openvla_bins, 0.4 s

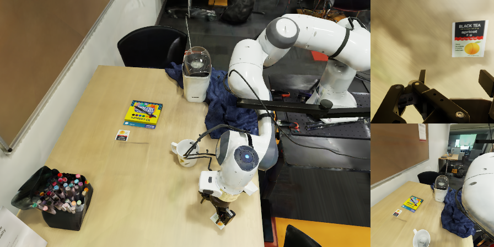R 89 312 957, -21 65 73, 59 68 -44, 81. Camera 975, 0 -68 -74

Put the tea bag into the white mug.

141 142 132 124 141 106 234
